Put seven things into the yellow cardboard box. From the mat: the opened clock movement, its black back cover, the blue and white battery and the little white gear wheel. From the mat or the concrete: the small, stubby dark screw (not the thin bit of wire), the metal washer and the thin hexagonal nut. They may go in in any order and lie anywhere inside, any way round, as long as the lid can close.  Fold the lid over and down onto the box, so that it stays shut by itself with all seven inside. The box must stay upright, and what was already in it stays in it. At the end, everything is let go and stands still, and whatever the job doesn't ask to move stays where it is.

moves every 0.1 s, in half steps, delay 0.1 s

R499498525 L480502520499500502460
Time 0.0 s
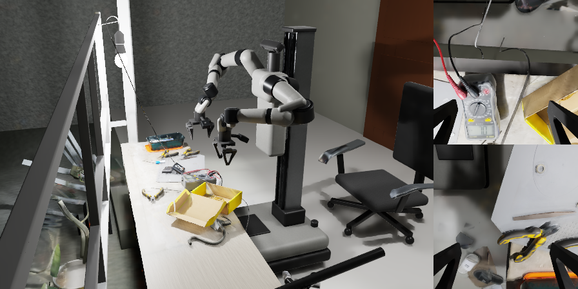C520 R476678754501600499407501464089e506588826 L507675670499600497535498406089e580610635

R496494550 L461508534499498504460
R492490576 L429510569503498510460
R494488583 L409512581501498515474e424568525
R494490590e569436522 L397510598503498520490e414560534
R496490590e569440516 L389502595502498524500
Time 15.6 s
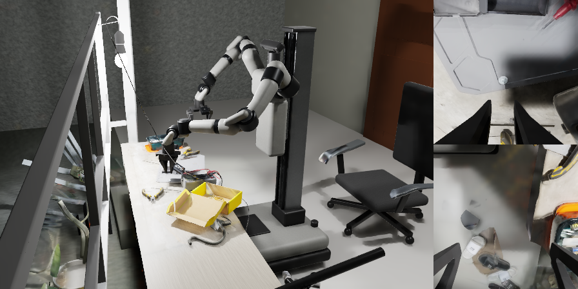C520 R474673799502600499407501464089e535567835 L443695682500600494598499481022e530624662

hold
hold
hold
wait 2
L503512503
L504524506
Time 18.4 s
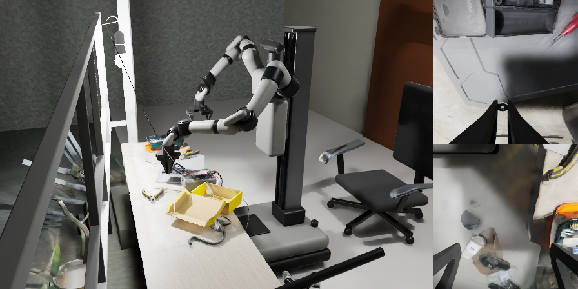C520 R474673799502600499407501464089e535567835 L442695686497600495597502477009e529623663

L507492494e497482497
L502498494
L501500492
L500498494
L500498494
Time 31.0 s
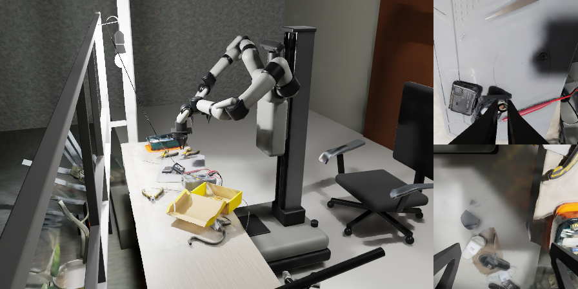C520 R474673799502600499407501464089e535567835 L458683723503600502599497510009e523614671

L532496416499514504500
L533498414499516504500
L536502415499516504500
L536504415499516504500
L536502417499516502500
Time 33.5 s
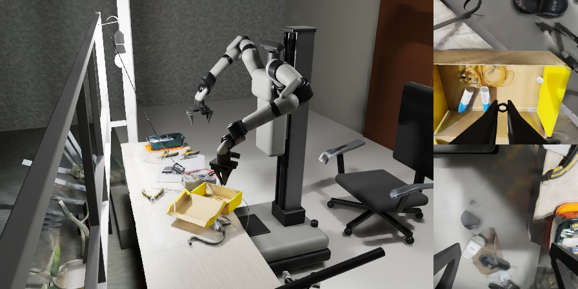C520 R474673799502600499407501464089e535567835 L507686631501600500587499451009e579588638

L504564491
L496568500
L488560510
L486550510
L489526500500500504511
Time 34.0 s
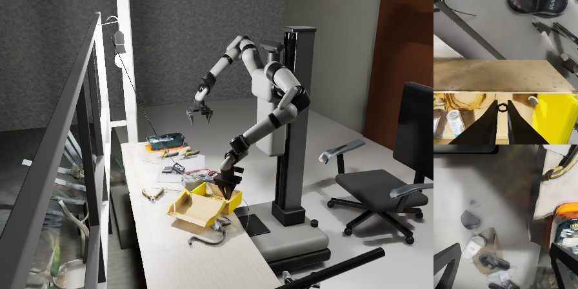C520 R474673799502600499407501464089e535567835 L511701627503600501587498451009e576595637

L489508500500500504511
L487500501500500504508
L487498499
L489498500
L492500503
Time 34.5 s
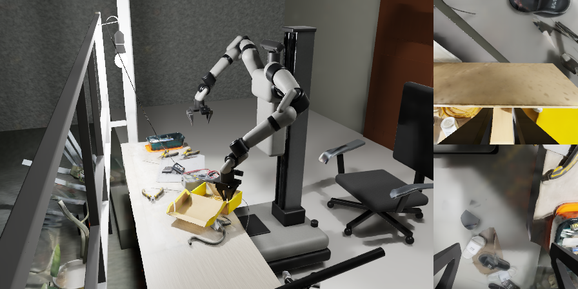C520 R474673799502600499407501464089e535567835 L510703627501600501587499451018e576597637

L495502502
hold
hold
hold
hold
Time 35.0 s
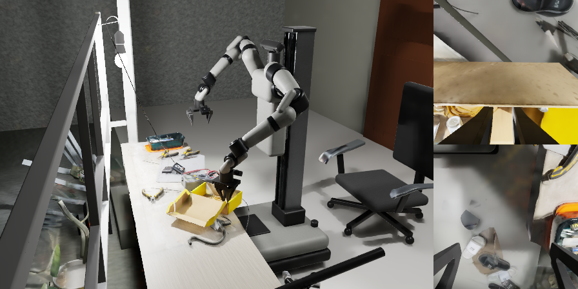C520 R474673799502600499407501464089e535567835 L509703628501600501587500451018e576597637

L501474498
L501448498
L493416506
L495398502494498498500
L473418531492492499500
L454446553487486499500
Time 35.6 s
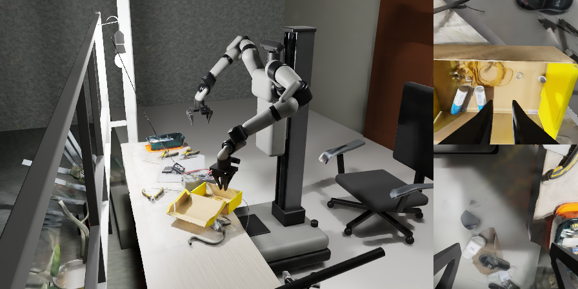C520 R474673799502600499407501464089e535567835 L505687629498600499588501452018e577590638

L436478578485482501500
L421496601483480500500
L416502607480478501500
L415500605480476503500
L415500605479476505500e403572519
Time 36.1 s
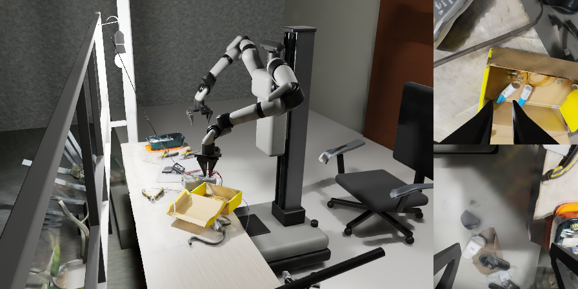C520 R474673799502600499407501464089e535567835 L487682647498598482596497473018e568593639

L415502607478476502500e388572536
L415508615480476501500
L415506611480476501500
L403498592481480504500
L393498573484484502500e380506606
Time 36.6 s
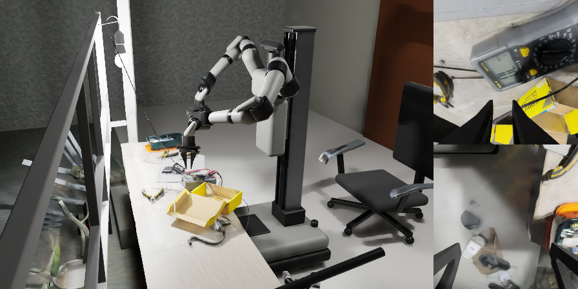C520 R474673799502600499407501464089e535567835 L465683670501593463600498497018e541608651

L401508529489488500500e408496596
L406512499491492501500
L435534475
L463560462
L495568473
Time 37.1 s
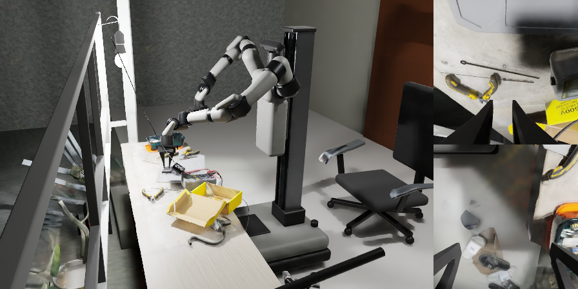C520 R474673799502600499407501464089e535567835 L442687671502589455600501507018e522611670

L505556481e494512515
L497522501e494498511
L496500505
L499496504
L499496504
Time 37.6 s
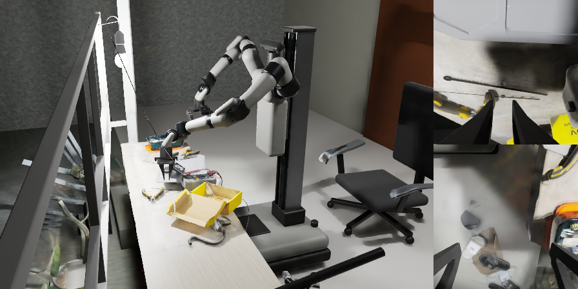C520 R474673799502600499407501464089e535567835 L443696667504590456600500509018e521615673

hold
hold
hold
hold
hold
hold
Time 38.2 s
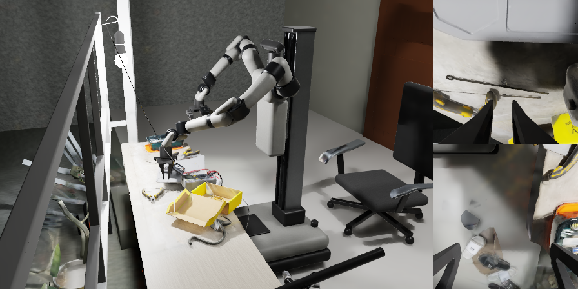C520 R474673799502600499407501464089e535567835 L442696667504589455600500508018e521615673

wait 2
L502510494500494500500
L502520490500486500500
L504530484500484500500
L506538483502486501500
L504534484502490501500
L503530486
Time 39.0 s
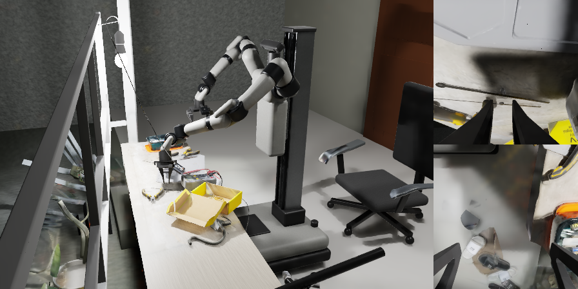C520 R474673799502600499407501464089e535567835 L443701664508589455599499515018e519617677

L501524492
L500522494
L500514494502500501482
L501508496502500501482
L501504498502498501493
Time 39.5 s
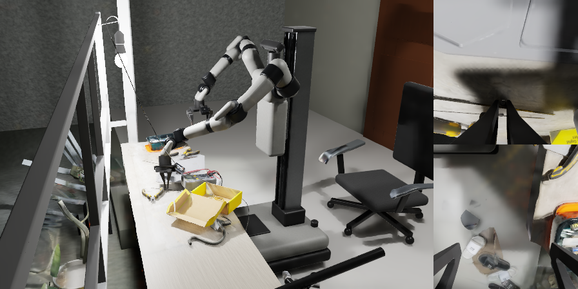C520 R474673799502600499407501464089e535567835 L443705663508589455599499516006e519619679

L504506495
L503506497
L503506497
L502496501
L500488504
L499472515
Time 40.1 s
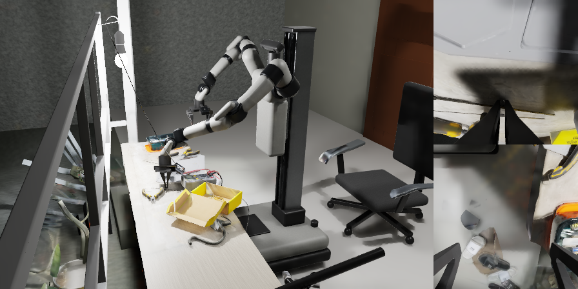C520 R474673799502600499407501464089e535567835 L442704664508589456599499516004e519619679

L501462515
L498456510e496466494
L499458508e494466498
L497470503
L498486499
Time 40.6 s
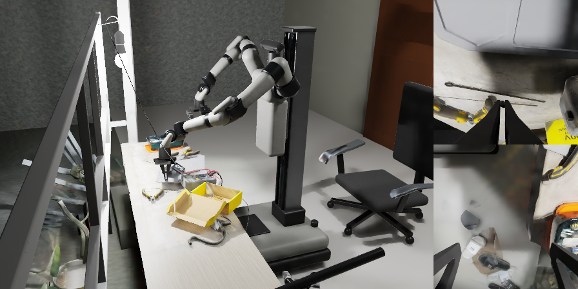C520 R474673799502600499407501464089e535567835 L441697669507590457599499515004e518615678

L506498496
L507500498
L506500496
L507500494
L503500497
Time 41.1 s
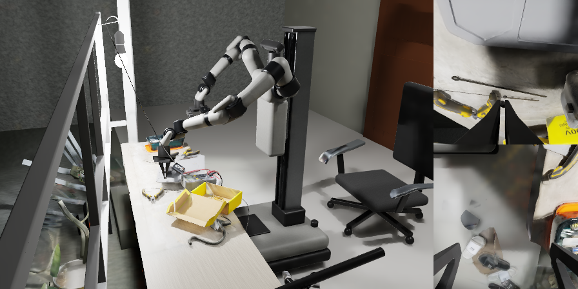C520 R474673799502600499407501464089e535567835 L441695669507590456599500515004e518613677

hold
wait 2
L500476511
L500452523502502501497
L507432537506508502497
L522424543508514501497
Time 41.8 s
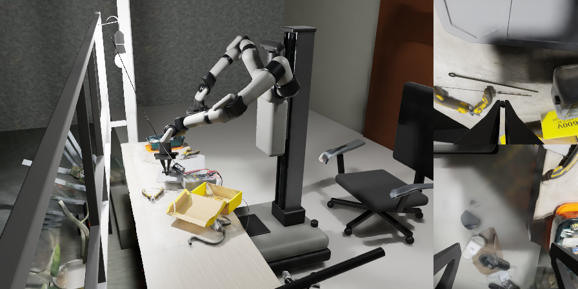C520 R474673799502600499407501464089e535567835 L443691672508590458599498514004e520611675

L557452526509516499497
L579476511509516499497e548446435
L590496478511516498497e562448427
L581494456513520501497
L566488429514520503497
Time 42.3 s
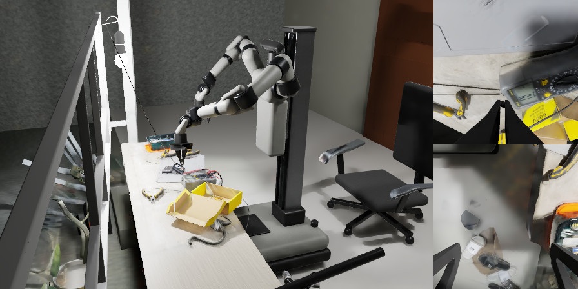C520 R474673799502600499407501464089e535567835 L461684679505594467600495498004e531599660

L564494422515522499497
L565498420515522499497
L560496420517522500497
L559494424517524500497
L557492423516522502497
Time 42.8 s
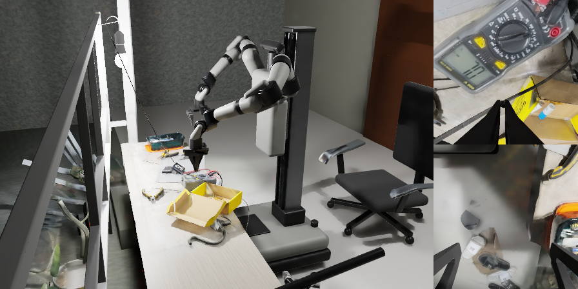C520 R474673799502600499407501464089e535567835 L478684661502598480597493477004e552591645

L554490426516520502497
L554490426516520502497
L554492424516518502497e563488487
L558494421515516501497e556492489
L563502424511514500497
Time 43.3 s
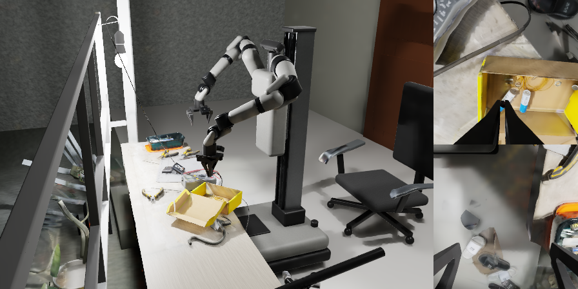C520 R474673799502600499407501464089e535567835 L493682644500600495591498458004e569585641

L564504426511514500497
L553508433507508503497
L546518436
L535542460
L520554476
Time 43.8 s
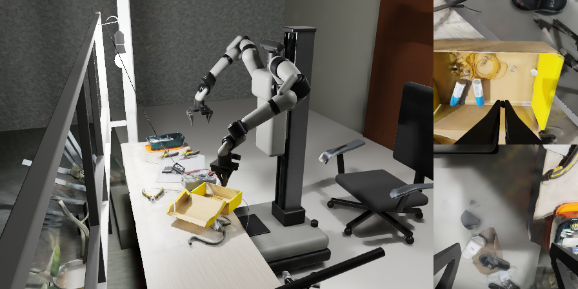C520 R474673799502600499407501464089e535567835 L508686627501600500587499452004e576585639

L505562491
L496564500
L487558512503504503497
L486550510
L484524502500502504514
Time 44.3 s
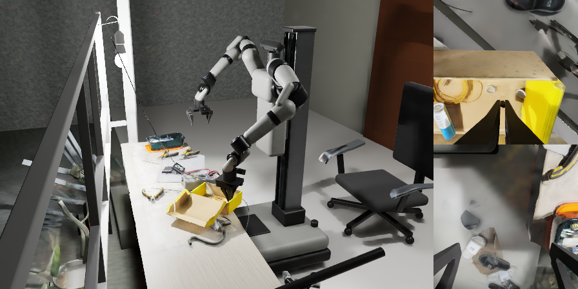C520 R474673799502600499407501464089e535567835 L513701624502600500587498451004e574592638

L484506502500502504511
L484496502500500504509
L484496502
L485496501
L487496501
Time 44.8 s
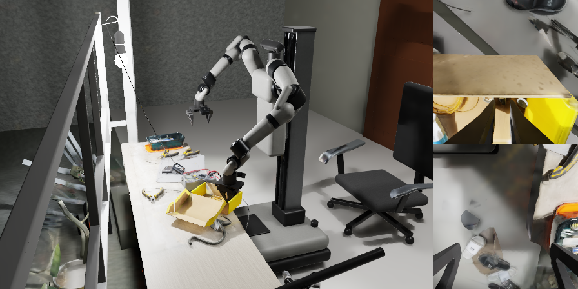C520 R474673799502600499407501464089e535567835 L513703623502600500587498451014e572594638

L488496504
L495498502
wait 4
L499472502
L500446500
L496412509
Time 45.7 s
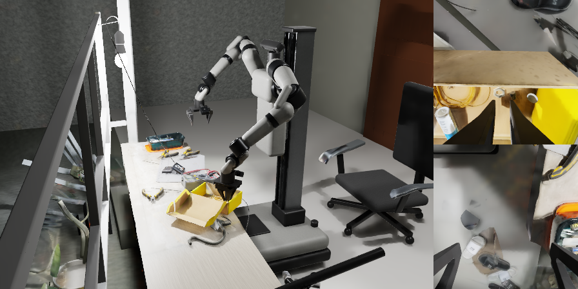C520 R474673799502600499407501464089e535567835 L508699626498600501587502450014e573591639

L505398508
L494424549499500497511
L480456580499502497511
L474488608500500496507
L465500626
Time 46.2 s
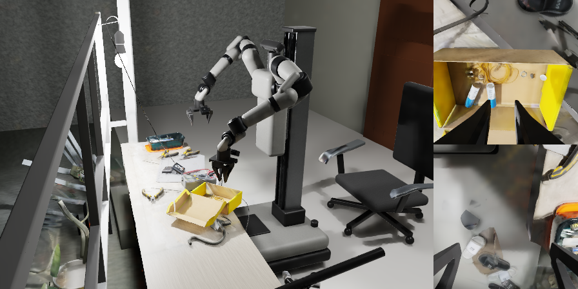C520 R474673799502600499407501464089e535567835 L505682636498600500587501451024e577583640

L460504633
L460504633e461532496
L463504631e454540497
L462508633501504496500
L463508631
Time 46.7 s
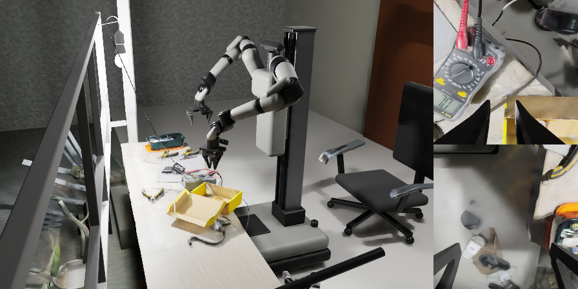C520 R474673799502600499407501464089e535567835 L493682669499600500587501451024e568588640

L461506635
L465508637
L467510637500504496500
L465510637500504496500e410568545
L463510636e410568558
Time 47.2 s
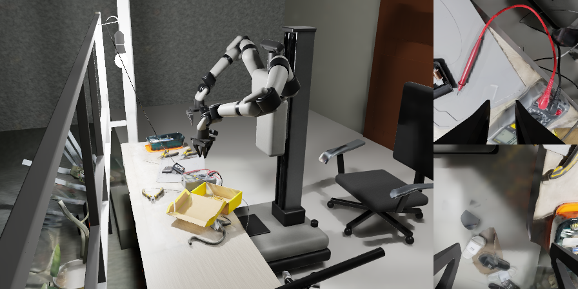C520 R474673799502600499407501464089e535567835 L481682701498600500587502450024e548600647

L464510634
L460506633
L470526608
L481548585
L499558542
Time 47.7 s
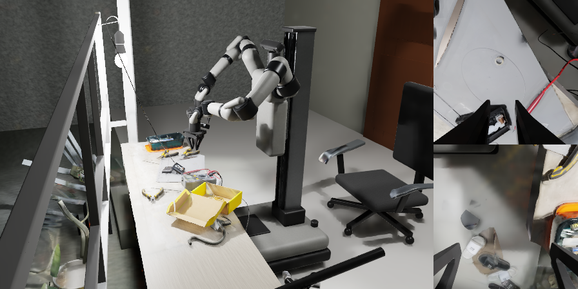C520 R474673799502600499407501464089e535567835 L470685732498600502586503449024e528612663

L508560514
L506536500
L506518496
L507506503
L507504503
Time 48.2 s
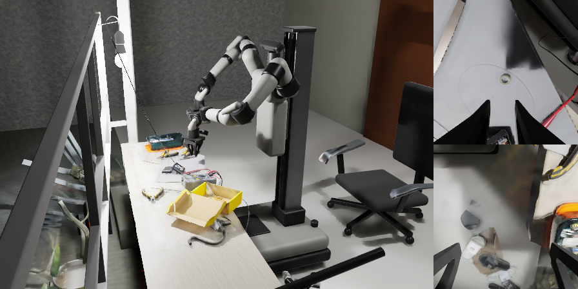C520 R474673799502600499407501464089e535567835 L469693734500600500587500451024e526618668

L506504500
hold
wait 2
L501512498
L500524500
L504536501
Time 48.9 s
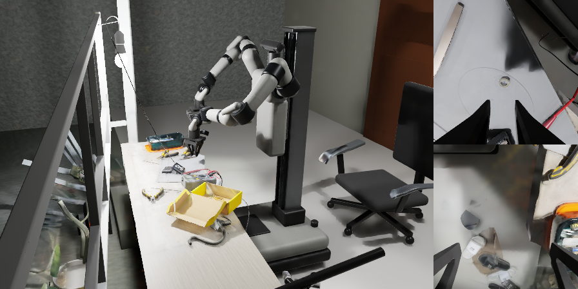C520 R474673799502600499407501464089e535567835 L470695734500600500587500450024e526619668

L504542501
L503538503
L500532504
L500524504
L501520503
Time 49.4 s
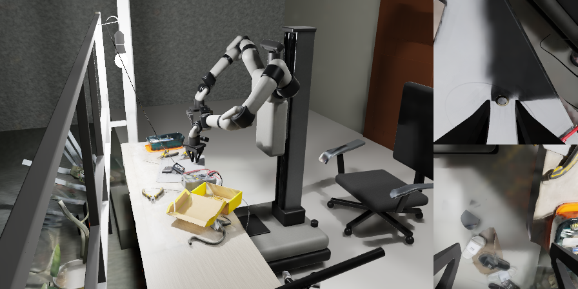C520 R474673799502600499407501464089e535567835 L470703734500600500587500450024e527623670

L501512503
L502506501
L502504501500502500484
L502504501500502500483
L503502499500500500491
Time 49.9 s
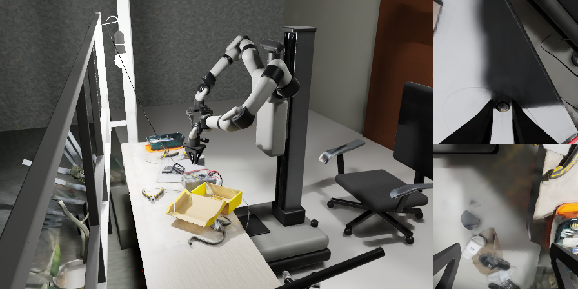C520 R474673799502600499407501464089e535567835 L470705734500600500587500450015e527623670

hold
L503502499
hold
L503494499501500498505
L503486497
L503468499
L500456496
L500454489
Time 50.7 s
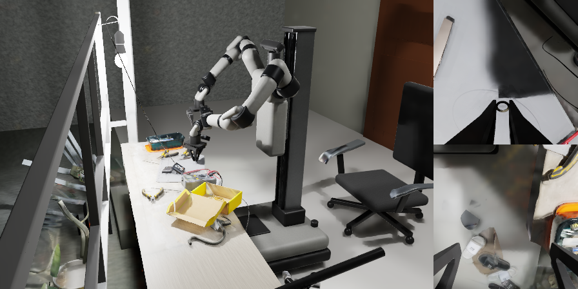C520 R474673799502600499407501464089e535567835 L471701737499600502585502448012e526622670

L496456488
L493472489
L495488490
L499496491
L499498491
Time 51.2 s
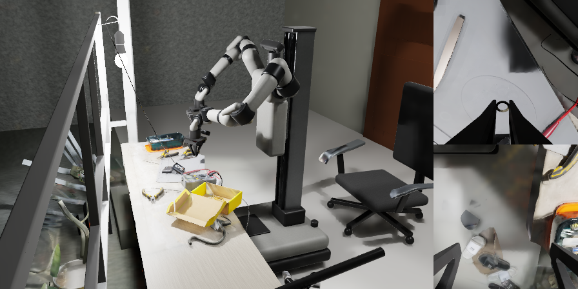C520 R474673799502600499407501464089e535567835 L470695736499600501585502447012e526619668

L498496493
L498496493
L497496492
L498498495
hold
hold
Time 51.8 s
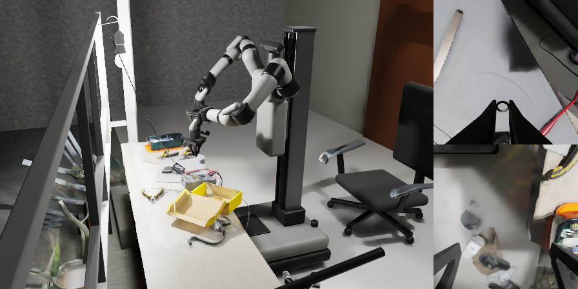C520 R474673799502600499407501464089e535567835 L470694735500600501586500448012e526618668

hold
L501472498
L502446494
L506436466
L516446440
L527476412
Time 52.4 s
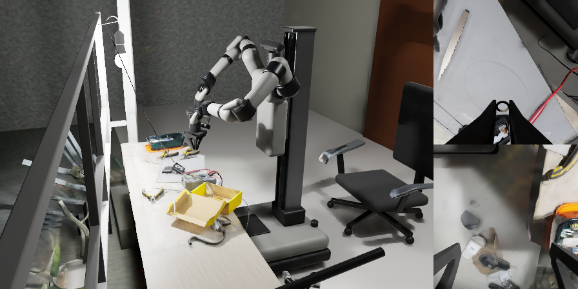C520 R474673799502600499407501464089e535567835 L472684732500600502586501448012e528613663

L529492408e552458443
L531502407e557460447
L528502410
L533506412
L535506413
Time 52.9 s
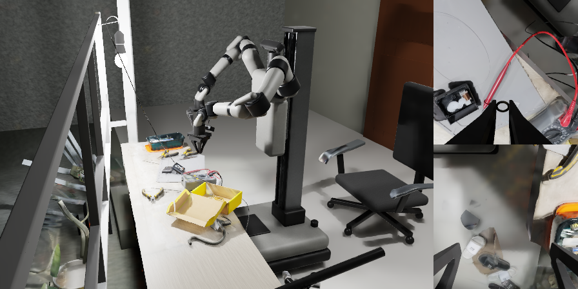C520 R474673799502600499407501464089e535567835 L479682708500600501586500449012e543603649

L533502414
L531502413
L531502413
L531502413499498502500
L528498414
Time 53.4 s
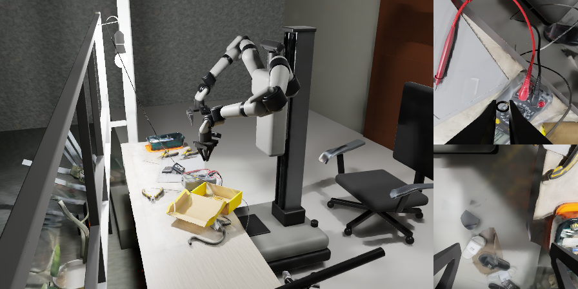C520 R474673799502600499407501464089e535567835 L487683688501600500586499449012e556596642

L528498416e558480483
L526498414e556484487
L533504414
L538510416
L532506411
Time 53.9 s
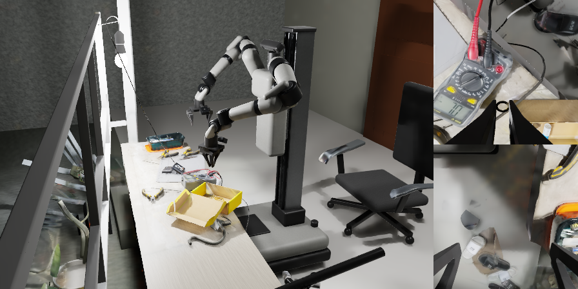C520 R474673799502600499407501464089e535567835 L494681668501600500586500449012e569590639

L529502413
L532504416
L533506414
L533506414
L531514418
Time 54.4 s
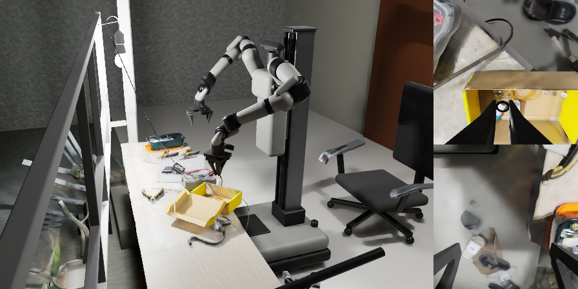C520 R474673799502600499407501464089e535567835 L501681645500600500586500450012e577586639

L532524422
L526546443
L520562465
L512574490
L502576505
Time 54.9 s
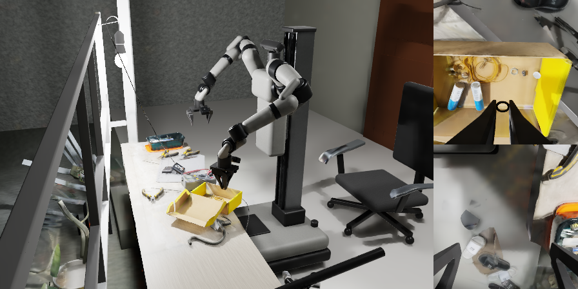C520 R474673799502600499407501464089e535567835 L507690627500600498588499452012e578589638

L497568514
L497560514
L497536507502500501514
L495514507502500501510e501518496
L495504507501500503506e505510498
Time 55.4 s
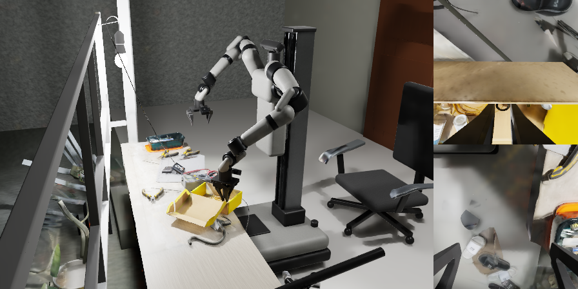C520 R474673799502600499407501464089e535567835 L507702628501600500587499451018e574596637

L502504507
L514512503
L512510502
L507506505
L503502503
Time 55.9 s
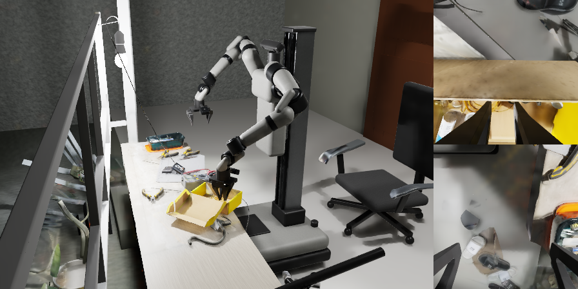C520 R474673799502600499407501464089e535567835 L506702630499600500587501450022e574598637

L504502501
hold
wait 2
L499472502
L500444500
L488410508500504500500
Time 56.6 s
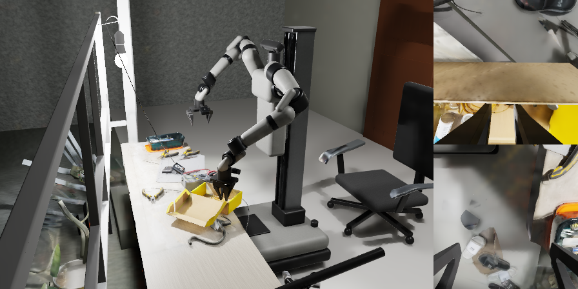C520 R474673799502600499407501464089e535567835 L507699630500600501587501451022e575595637

L477390517498508499500
L453416555497524501540
L436450583497538501540
L425480608500552500539
L409490626502562501520
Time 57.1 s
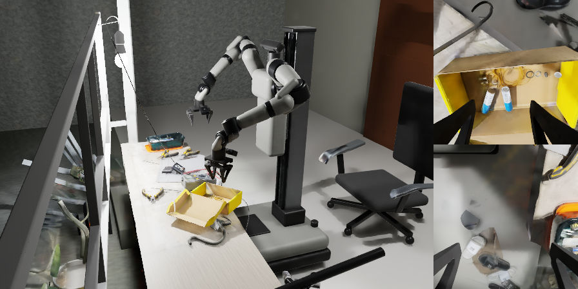C520 R474673799502600499407501464089e535567835 L500683640501600499577499436059e574590638

L402488623501568503508
L401486619501570503500e399568519
L406488618499570502500e393568534
L409494628501570503500
L413500632500566500500
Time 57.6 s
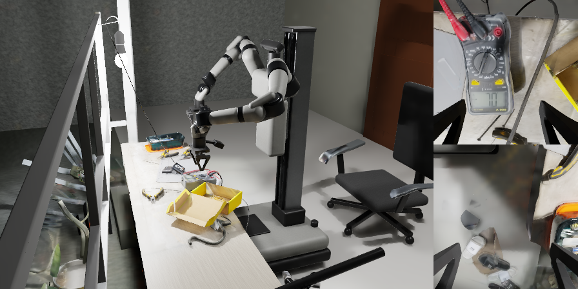C520 R474673799502600499407501464089e535567835 L478682669500600500527500404072e551603644

L407490627501560503500
L404484628500552504500
L405482631500542504500
L419500617501524503500
L434516601503510503500
